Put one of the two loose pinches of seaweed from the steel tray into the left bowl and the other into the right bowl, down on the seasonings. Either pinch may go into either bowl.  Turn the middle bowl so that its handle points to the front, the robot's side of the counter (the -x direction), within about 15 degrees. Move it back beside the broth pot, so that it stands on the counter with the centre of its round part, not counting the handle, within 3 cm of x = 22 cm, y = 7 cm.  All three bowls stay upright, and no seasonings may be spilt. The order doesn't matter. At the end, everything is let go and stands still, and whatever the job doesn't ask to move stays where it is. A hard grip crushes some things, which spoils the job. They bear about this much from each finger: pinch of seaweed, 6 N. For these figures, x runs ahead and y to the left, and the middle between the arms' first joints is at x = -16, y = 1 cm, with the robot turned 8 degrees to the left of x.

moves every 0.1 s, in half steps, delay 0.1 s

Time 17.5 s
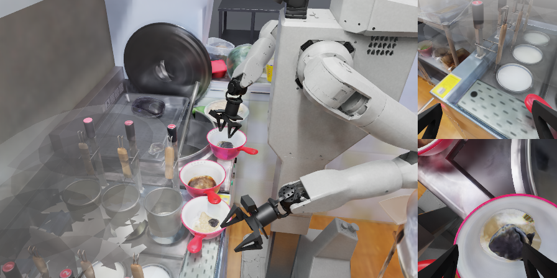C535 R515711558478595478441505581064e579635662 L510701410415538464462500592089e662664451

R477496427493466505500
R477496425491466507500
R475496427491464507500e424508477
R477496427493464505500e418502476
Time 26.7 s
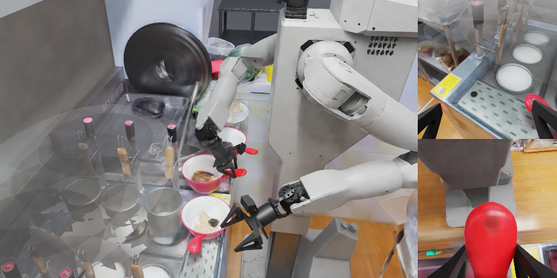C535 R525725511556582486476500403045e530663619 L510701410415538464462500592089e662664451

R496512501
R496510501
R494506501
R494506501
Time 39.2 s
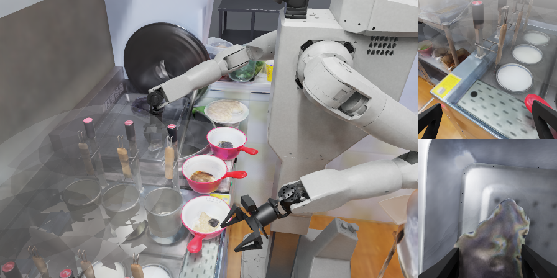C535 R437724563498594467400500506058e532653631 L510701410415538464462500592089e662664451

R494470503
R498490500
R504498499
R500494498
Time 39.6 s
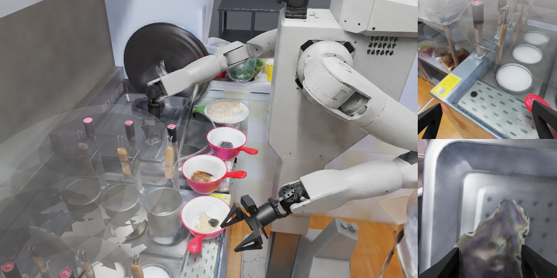C535 R436720563497594466400499506058e532651633 L510701410415538464462500592089e662664451

R498496500
R498496498
hold
R508496497500502500500
R517496493500506500500
R538494484498512500500
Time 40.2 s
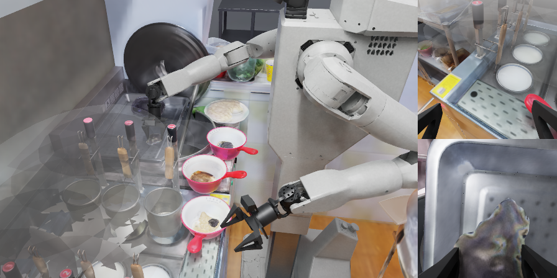C535 R437719562497594467400499508058e534651634 L510701410415538464462500592089e662664451

R557494478498516500500
R573498475498518498500
R575500475498518500500
R577500473496518499500
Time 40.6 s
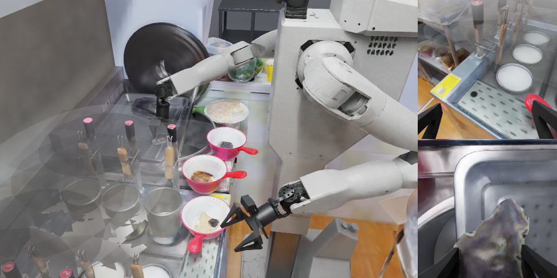C535 R448716557491594466402498521058e541653638 L510701410415538464462500592089e662664451

R575496473496518499500
R573496473498520500500
R575498473498520500500
R578500468498518498500
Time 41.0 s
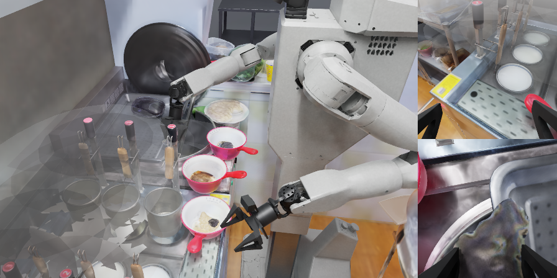C535 R461714552484593466406497535058e550655642 L510701410415538464462500592089e662664451

R578502468497518496500
R567484474498516500500
R543458476499522508500e472402544
R555460472499524506500e481422533
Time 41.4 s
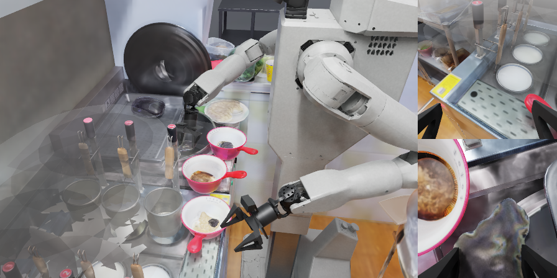C535 R474715546483592465411500545058e552650647 L510701410415538464462500592089e662664451

R571470461499524504500e491450522
R578478454498522500500e499480510
R575482449498520500500
R569486444498516500500
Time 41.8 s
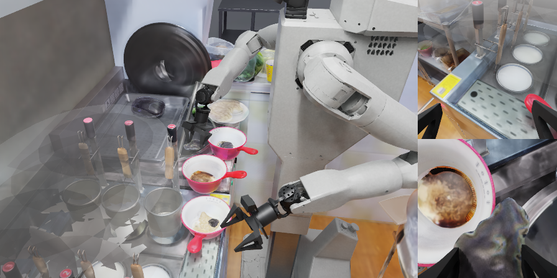C535 R485711539475592468419498558058e551644649 L510701410415538464462500592089e662664451

R566496442496512499500
R559500435496508499500e480524477
R553502434496506499500e470518472
R534490426
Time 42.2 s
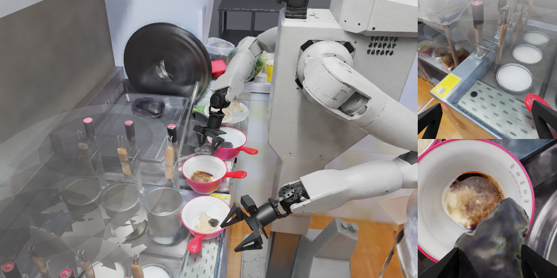C535 R499713528476592469423501564058e549650645 L510701410415538464462500592089e662664451

R515484425497502507500
R519498419e442520450
R522508416495496497500e434512447
R502500419498492500500
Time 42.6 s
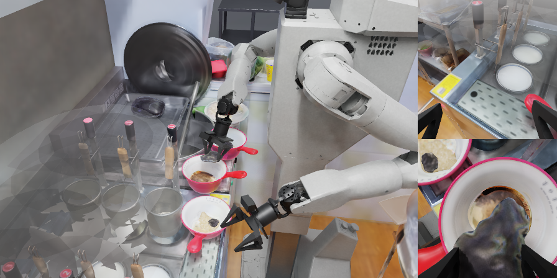C535 R505713514477592468423503564058e541655636 L510701410415538464462500592089e662664451

R473492423499494508500
R489504421498492502500
R498510419500492500500e436506433
R495510422500494500500e436498433
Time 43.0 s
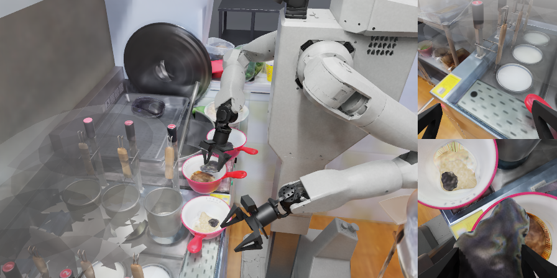C535 R502713500475591467421500561058e530658625 L510701410415538464462500592089e662664451

R485502421498494502500
R473498427499496504500
R486508433
R493512438500496500500e459498443
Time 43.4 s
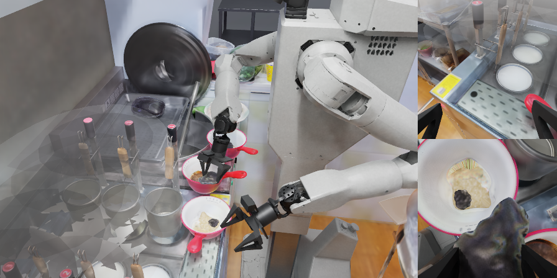C535 R498715486475591466419500559058e521659613 L510701410415538464462500592089e662664451

R494510444e460492449
R489506451
R479498455
R486504462
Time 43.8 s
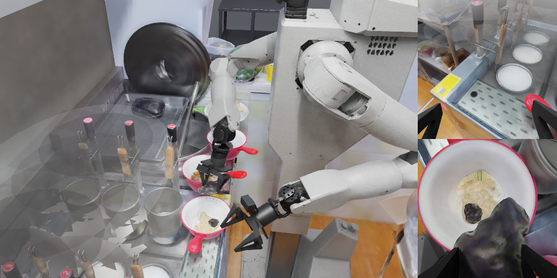C535 R498717477476591466418500557058e516659604 L510701410415538464462500592089e662664451

R491506465
R493506469e480492471
R496508470e480490473
R494504475
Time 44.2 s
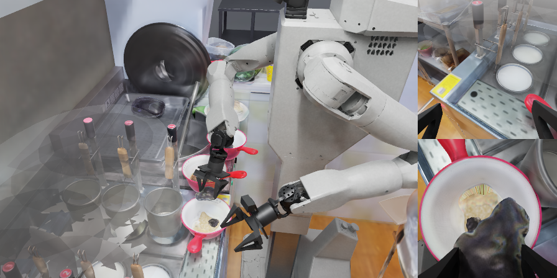C535 R497720471477591466418500557058e513659598 L510701410415538464462500592089e662664451

R486500476498498502500
R489500479
R490500483
R494500489
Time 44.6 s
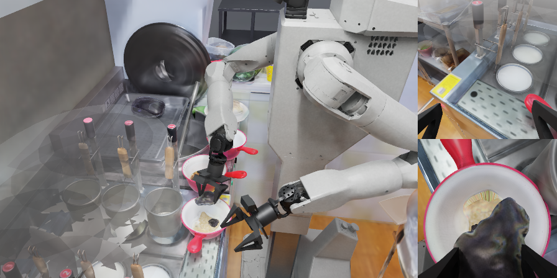C535 R496720467477591465418501557058e512659594 L510701410415538464462500592089e662664451

R494500489
R492502487
R494502485
R496502484
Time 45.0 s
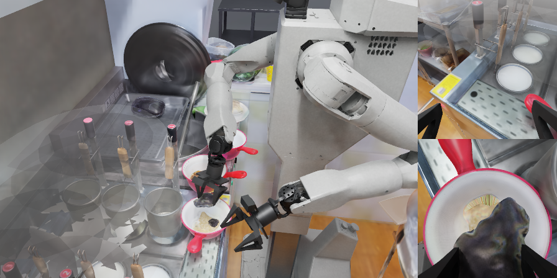C535 R495721466477591466418500557058e511659592 L510701410415538464462500592089e662664451

R497500490
R497500494e493492495
Re493492497
R496498499
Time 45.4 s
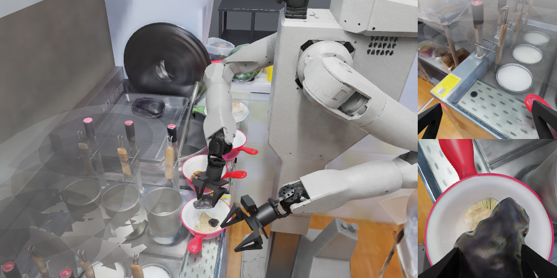C535 R495721464476591465417500556058e510659591 L510701410415538464462500592089e662664451

R496496499
R496496499
hold
hold
hold
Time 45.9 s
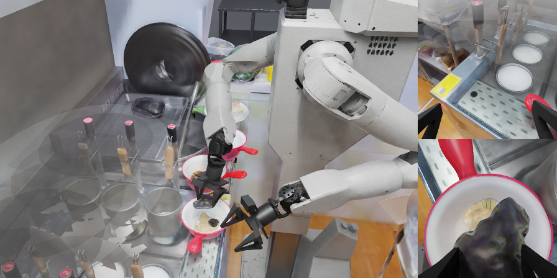C535 R494721464476591465418500557058e510659590 L510701410415538464462500592089e662664451

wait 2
R500512498
R499524496
R499538496
R501546496
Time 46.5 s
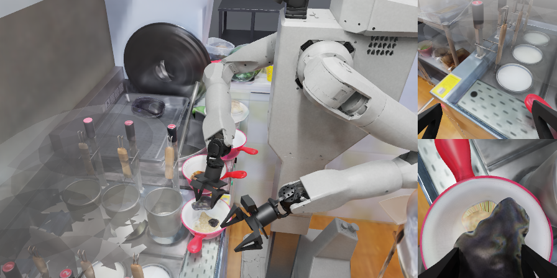C535 R493723464475590465418499557058e511660590 L510701410415538464462500592089e662664451

R505550495e527540490
R505546495502502500500e533546491
R514546498
R512542498
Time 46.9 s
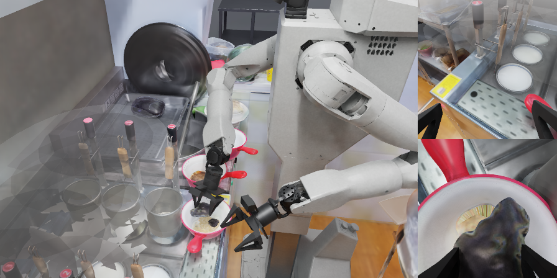C535 R493732463475591466418499558058e514665588 L510701410415538464462500592089e662664451

R506534499
R502530500e526530498
R504526499e532534499
R514532500
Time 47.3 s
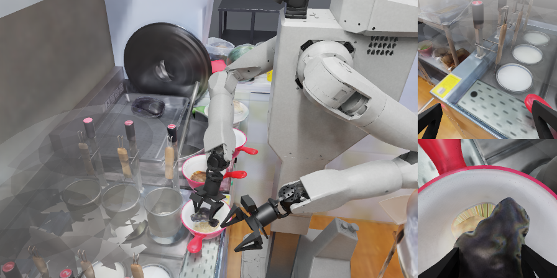C535 R491736462473590465418498558058e516668587 L510701410415538464462500592089e662664451

R515534504
R505524503
R500518502e522522501
R502518500e524524501
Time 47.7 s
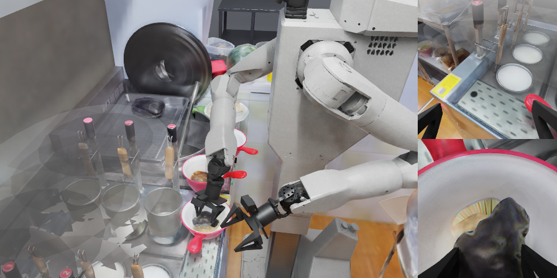C535 R492741462474590466418498557058e519671587 L510701410415538464462500592089e662664451

R512524500
R515526504
R506516501
R502514502
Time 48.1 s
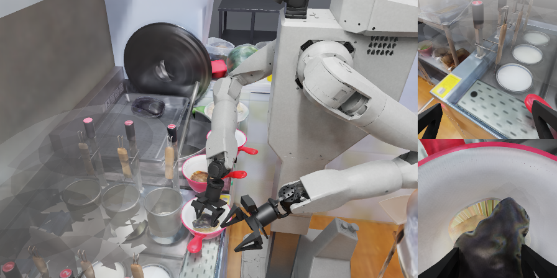C535 R493744463475591466418499557058e522674586 L510701410415538464462500592089e662664451

R502510502500500500514e516514502
R504508501500500500514e516514502
R512508500500500498508
R510506501
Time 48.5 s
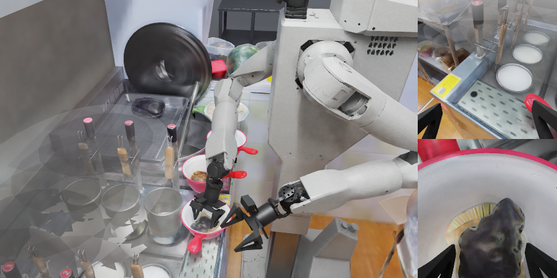C535 R493744462475590466418499558070e523675586 L510701410415538464462500592089e662664451

R506504501
R504504501
R504504501
hold
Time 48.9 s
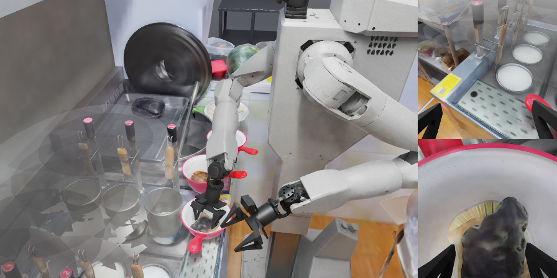C535 R493745462475590465418499558070e523675586 L510701410415538464462500592089e662664451

hold
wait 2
R500476500
R500454500
R500416498
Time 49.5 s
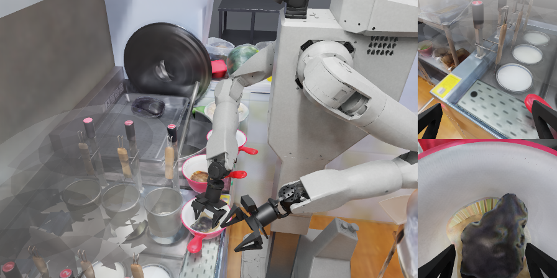C535 R494742463475591466418499558070e523675587 L510701410415538464462500592089e662664451

R498392498
R496384499
R494390499e457452510
R498418500e451444509
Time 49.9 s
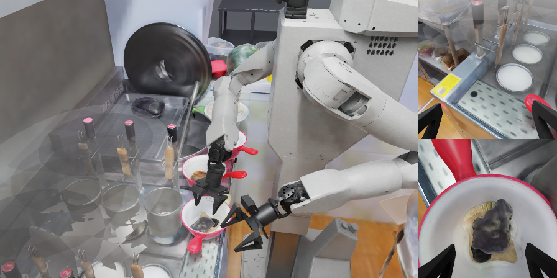C535 R494722462476591466419500558071e520671588 L510701410415538464462500592089e662664451

R492430499
R488458500
R496484499e484482502
R504502499e490486501
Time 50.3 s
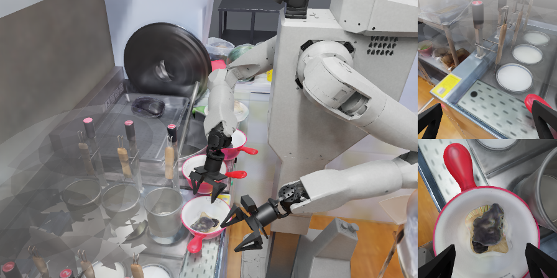C535 R493713463475591466418499558071e515665589 L510701410415538464462500592089e662664451

hold
R492492497
R494494499
hold
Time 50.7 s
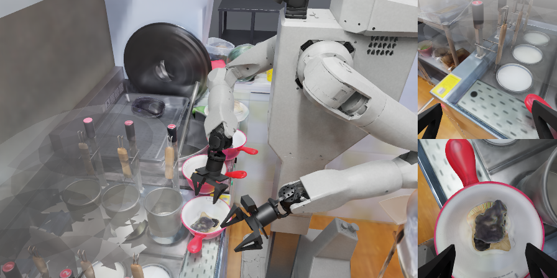C535 R494713463475591466418499557071e514664589 L510701410415538464462500592089e662664451

hold
hold
hold
hold
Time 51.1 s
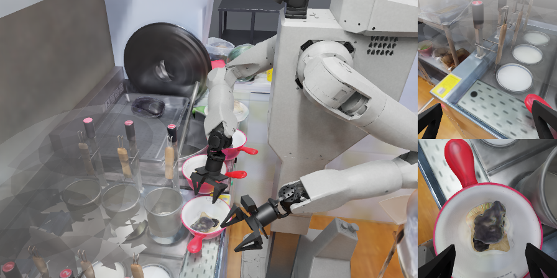C535 R494713463475591466418499557071e514664589 L510701410415538464462500592089e662664451

hold
hold
hold
hold
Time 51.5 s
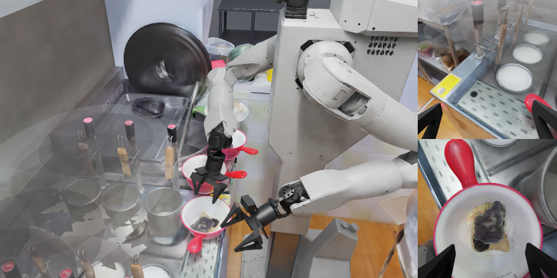C535 R494713463475591466418499557071e514664589 L510701410415538464462500592089e662664451

hold
hold
hold
hold
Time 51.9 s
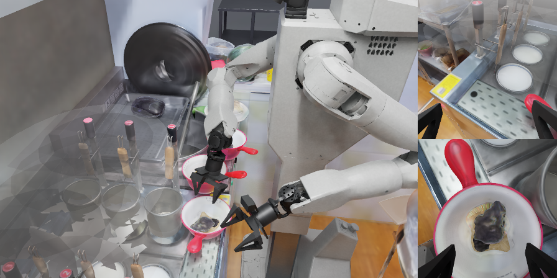C535 R494713463475591466418499557071e514664589 L510701410415538464462500592089e662664451

done
